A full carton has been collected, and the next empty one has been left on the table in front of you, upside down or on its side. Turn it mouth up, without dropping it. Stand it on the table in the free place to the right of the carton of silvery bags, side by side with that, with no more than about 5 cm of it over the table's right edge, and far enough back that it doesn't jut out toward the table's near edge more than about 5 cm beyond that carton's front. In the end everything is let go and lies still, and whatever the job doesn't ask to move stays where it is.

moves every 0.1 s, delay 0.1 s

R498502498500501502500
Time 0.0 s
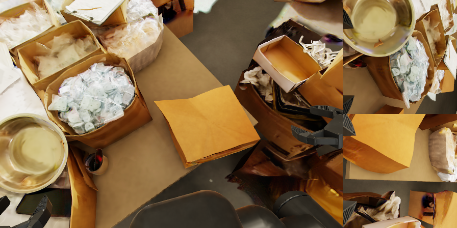C565 R585658310448559561578504562094e605658204 L401625253499559581600500502095e413602128

R496504497500501505500
R492509493500503511500
R488513490500504515500
R486516489500505517500
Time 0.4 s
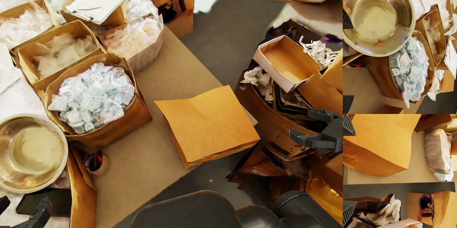C565 R583660308444554563579512560094e599661201 L401625253499559581600500502095e413602128

R486516489500505517500
R486516489500505518500e464509478
R486515488500505518500e465505477
R488518487499506518500
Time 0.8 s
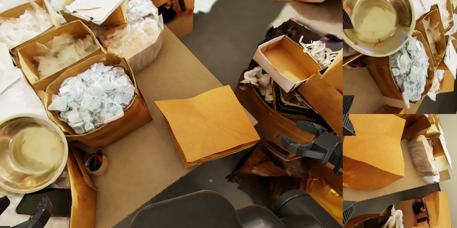C565 R577666304437539567578532554094e586666193 L401625253499559581600500502095e413602128

R487518488499505518500
R489520486498505517500
R490522483497505517500e513446457
R488523483497505518500e508457469
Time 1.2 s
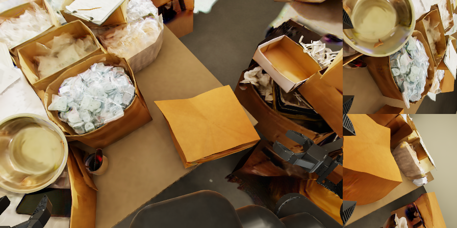C565 R571672300435522572571550550094e581657178 L401625253499559581600500502095e413602128

R487523484497505518500
R486521486498505518500
R486520487499505518500e500485491
R485520487499505518500e501489494
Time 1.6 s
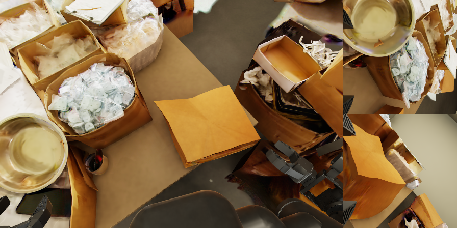C565 R567678295436508576562565545094e582646170 L401625253499559581600500502095e413602128

R484520486498504518500
R484519487499505518500
R486518490499506518500e497502500
R484519490499505518500e499504502
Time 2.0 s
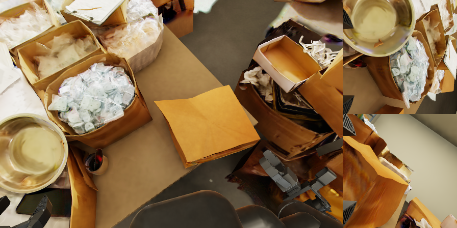C565 R560686290443491581544580540094e580644169 L401625253499559581600500502095e413602128

R483519490499504517500
R482518492499505518500
R483517494500505518500e496512506
R481518494500505518500e498513508
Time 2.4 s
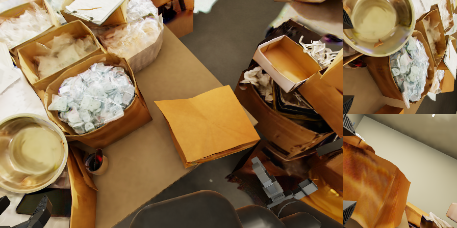C565 R554692286452478585526589537094e577648170 L401625253499559581600500502095e413602128

R480519495499505518500
R478518497499504518500
R479517498500505518500e493518512
R481516499500504516500e496517512
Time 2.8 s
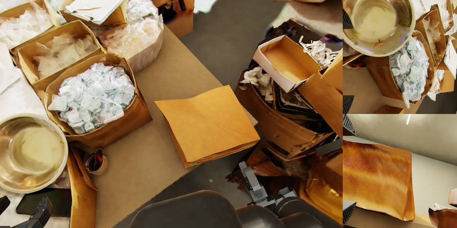C565 R548698285463469588508593536094e575653172 L401625253499559581600500502095e413602128

R481515498499503514500
R488510499500503509500
R491506499500502506500e505507509
R496503500e509504507
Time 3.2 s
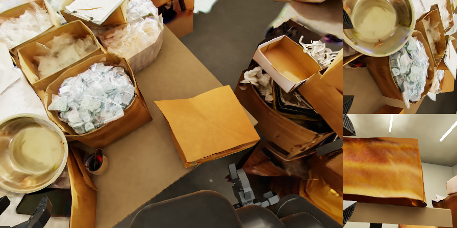C565 R541704284476463590491593536094e572659176 L401625253499559581600500502095e413602128

R496501500
hold
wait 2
R499500504
R498500508
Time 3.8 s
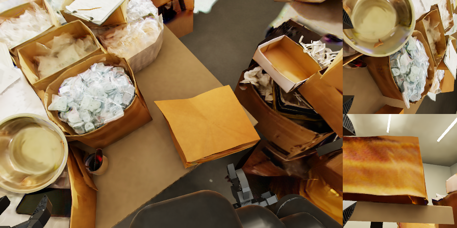C565 R540704284477463590490593536094e575660178 L401625253499559581600500502095e413602128

R497500515e512507513
R496500519e516510517
R493499519
R493499518
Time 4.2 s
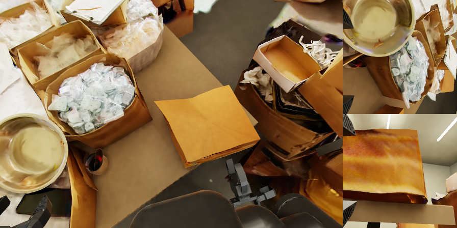C565 R539704290477463590490593536094e578663183 L401625253499559581600500502095e413602128

R496499516
R496499514e514507517
R497498513e519506519
R493496513
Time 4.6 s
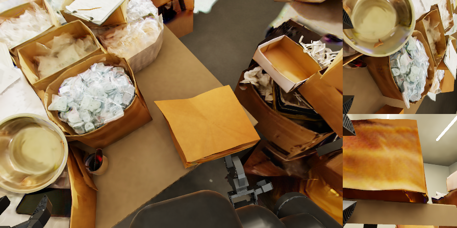C565 R538704297477463590490593536094e580665187 L401625253499559581600500502095e413602128

R495492509
R498488506
R499485503e514496506
R500485501502500500500e516496507
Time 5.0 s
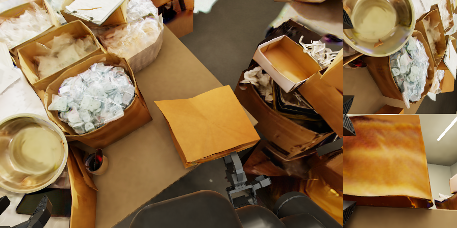C565 R537701300477462590490593536094e582666190 L401625253499559581600500502095e413602128

R497484502504500502500
R497482505505501503500
R498477509507501503500
R498474510508501503500e503506511
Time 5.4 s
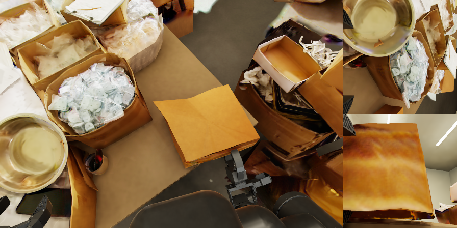C565 R536694302478457588488591541094e586666193 L401625253499559581600500502095e413602128

R498471512509502503500e502507514
R496470513510501504500
R495471514510501504500
R496471515509502504500
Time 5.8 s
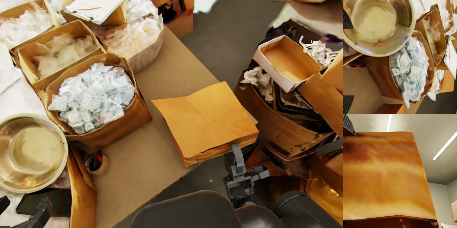C565 R535684306482446583485584552094e586669197 L401625253499559581600500502095e413602128

R496471516509502504500
R497471517510502503500e498510520
R497471518509501503500e499510523
R495472517509501503500
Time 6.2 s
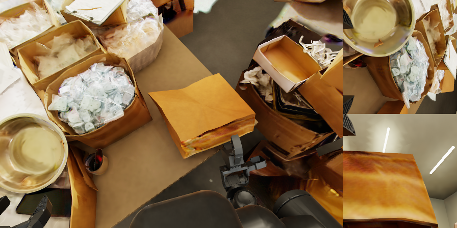C565 R534673313487436576483577562094e583673203 L401625253499559581600500502095e413602128

R495476516508501503500
R496479515507501503500
R498486510504501502500
R499490507503501501500e504502514
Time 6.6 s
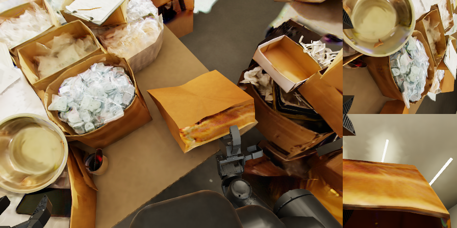C565 R533664319490429569481570569094e581676210 L401625253499559581600500502095e413602128

R500496503e506500510
R498497501
hold
hold
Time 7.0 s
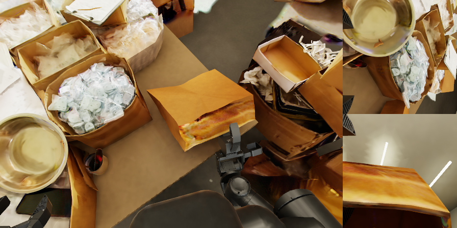C565 R533663320491427568482568571094e582677213 L401625253499559581600500502095e413602128

hold
R500499500500499500460
R500499500500500500460
R500499500500500500460
R500500499500500500460
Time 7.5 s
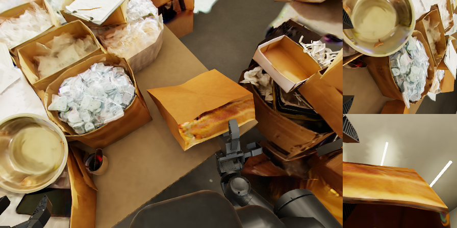C565 R533663320491427568481568571070e582677213 L401625253499559581600500502095e413602128

R500499499500500500460
R500499499500500500460
R500500500500500500460
R500501500500500500473
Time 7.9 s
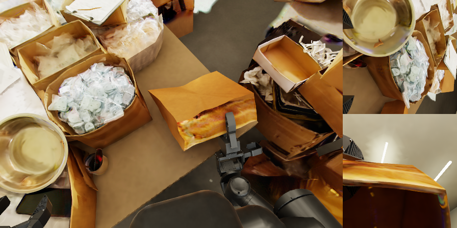C565 R532662320491427567481568571021e582677213 L401625253499559581600500502095e413602128

R501505502498500500485
R501508502497500500488
R500508502497500500488
R500508501498500499488
R500508501
R500508502
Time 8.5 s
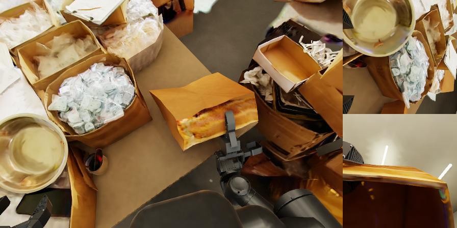C565 R532660319492425566480566572013e582677213 L401625253499559581600500502095e413602128

R500507502
R500508502
R500508502
R501508502
R501508502
R500508502497500499490
R500508502497500499490
R500508502
R500508502
R501508502
R501508502
R499500501498500498490
R498493501499499496490
R496476500503497490490
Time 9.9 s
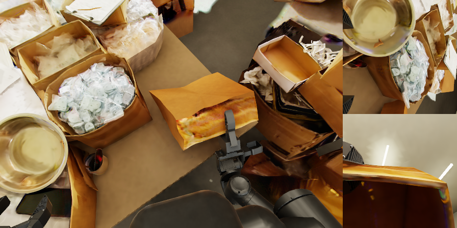C565 R532659320490426566481567572010e584676214 L401625253499559581600500502095e413602128

R495462500505496485493
R496455499509495483493
R496458498511495483494
R494466498511494482495
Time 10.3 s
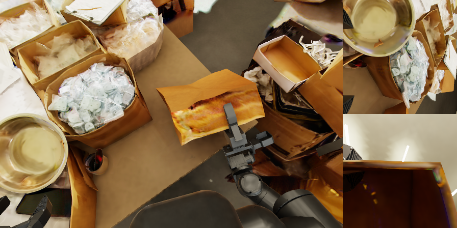C565 R529647320470426560491565575006e595671217 L401625253499559581600500502095e413602128

R493468497511494482495
R494473498511494482495e528477514
R494475497511494482495e526476514
R495480497510494482495
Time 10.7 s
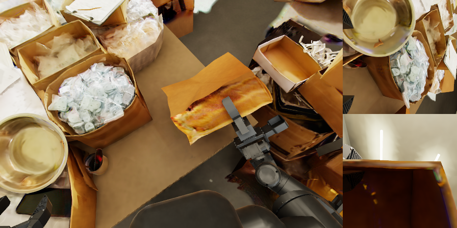C565 R526637320446430547500556583006e607662224 L401625253499559581600500502095e413602128

R495483496511494482495
R494488497511494482495
R494490497510494482495
R494495498510494482495
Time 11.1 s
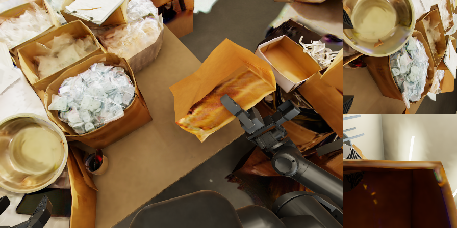C565 R524633319426442533506544590006e617650231 L401625253499559581600500502095e413602128

R494498498510493482495e512475514
R495503499510493482495e509478513
R496504499511494483495
R495506500511494482495
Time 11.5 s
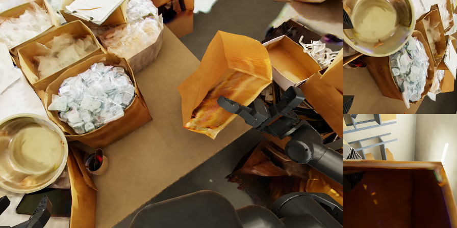C565 R521635318410461519507531595006e623639237 L401625253499559581600500502095e413602128

R495508500510494482495
R495502500510494482495
R495497500510494483495
R495495500511494483495
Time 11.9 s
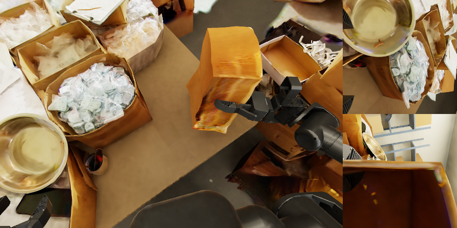C565 R519639318401485508505517598006e625630243 L401625253499559581600500502095e413602128

R495498499510494483495
R495500500510493483495
R495501500511493482495
R496505502511494482495
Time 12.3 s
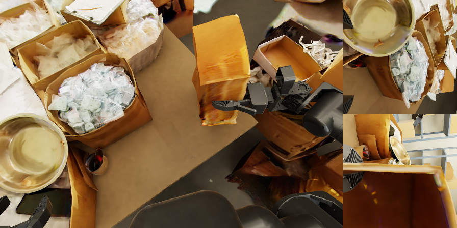C565 R517641318401511498499504600006e626624248 L401625253499559581600500502095e413602128

R496506502510494483495
R495509501510493483495
R495510501510493483495
R495513502510493483495
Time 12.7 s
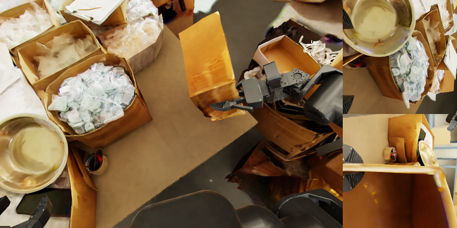C565 R516646319406534493491494599006e625618253 L401625253499559581600500502095e413602128

R496516503510493483495
R497519503510493483495
R497521504510494483495
R497524505510494482495
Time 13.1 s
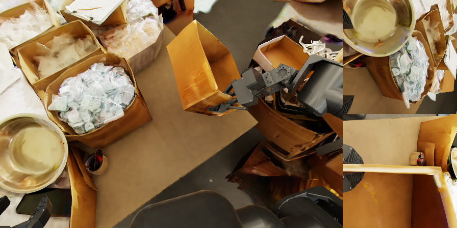C565 R516655320419558491479486597006e623611261 L401625253499559581600500502095e413602128

R498526505510493482495
R499530506509493482495
R499533506509493482495
R499535508509494482495
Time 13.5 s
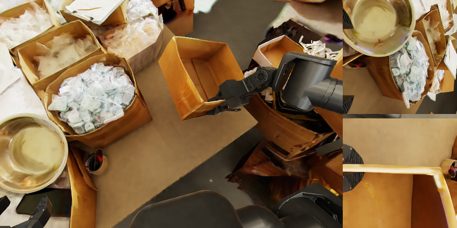C565 R516669323440580495465480591006e616601271 L401625253499559581600500502095e413602128

R500536508509494482495
R500538510509493482495
R500539511509493482495
R500535513508494484495
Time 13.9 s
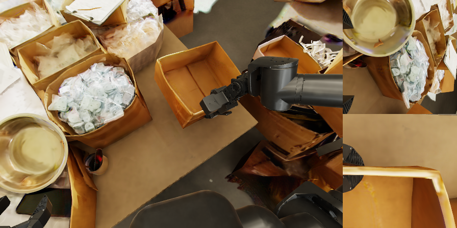C565 R516684327463593502451479585006e605592283 L401625253499559581600500502095e413602128

R499530513507495485494
R499517511505497490494
R498505508504498494494e486500509
R498499507503499498494
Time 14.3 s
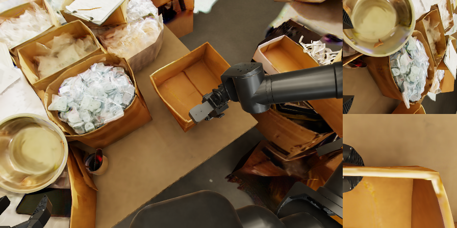C565 R516695330480598506443483581006e593588292 L401625253499559581600500502095e413602128

R496497504
R497497502
R498497503
R498497503
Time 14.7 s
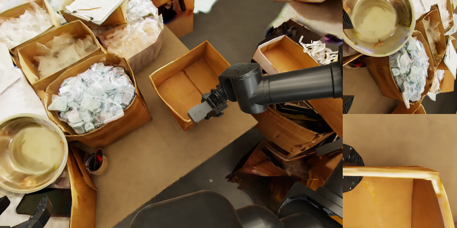C565 R516695331482598508443483580006e592589293 L401625253499559581600500502095e413602128

R498497503
R498497502
R499498501
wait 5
R496501505500500499494
R493502508500501498494
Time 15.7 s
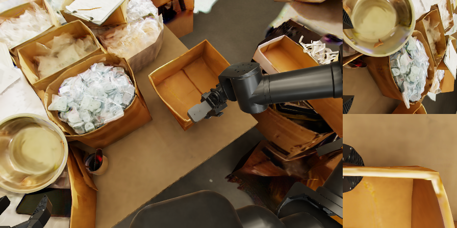C565 R515694332482598509442482580006e590589293 L401625253499559581600500502095e413602128

R486506516500502496494
R481509522500503495494
R477509527501503494494
R477509528501503494494
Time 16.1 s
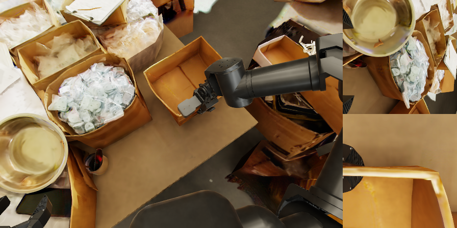C565 R509696339487599510443484581006e580589298 L401625253499559581600500502095e413602128

R478510527501503494494
R480510525501503495494
R484510520500503496494
R487510516500502496494
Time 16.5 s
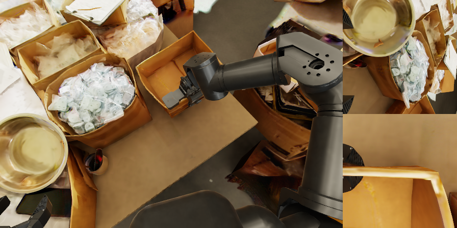C565 R500699350495599512445487583006e564592303 L401625253499559581600500502095e413602128

R490512511
R491512508
R496512505
R497512503
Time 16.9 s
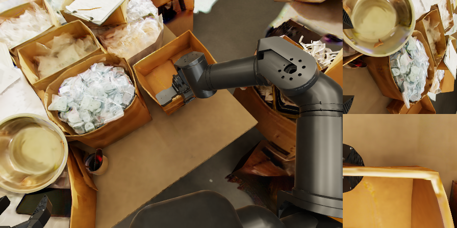C565 R496703354498599513446488583006e557596305 L401625253499559581600500502095e413602128

R498511501
R499508501
R500505501
R500502500
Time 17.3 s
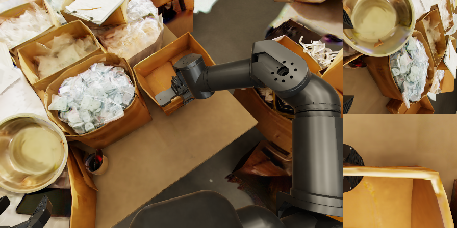C565 R496706355498599512446489583006e555598305 L401625253499559581600500502095e413602128

hold
hold
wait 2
R500501500500501499540
R501501500500501499540
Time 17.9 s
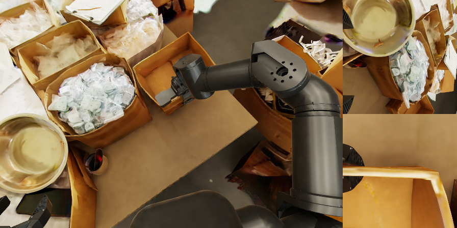C565 R495706355498599513446488583009e555599305 L401625253499559581600500502095e413602128

R501501499499500500534
R502502498499500500516
R502502499499501499505
R501502499
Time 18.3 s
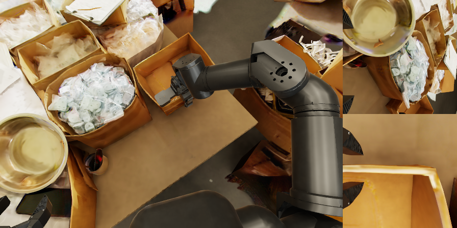C565 R495706355498599513446488583043e555599305 L401625253499559581600500502095e413602128

R501502499
R501501499
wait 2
R500494499
R500488499
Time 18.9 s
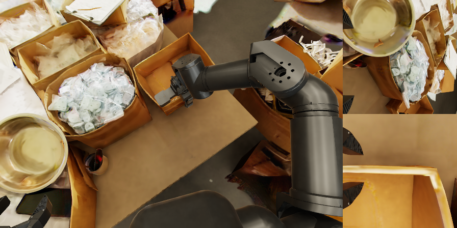C565 R495706355499599512446489584044e554598305 L401625253499559581600500502095e413602128

R500472500
R500460500
R503455495
R507456487
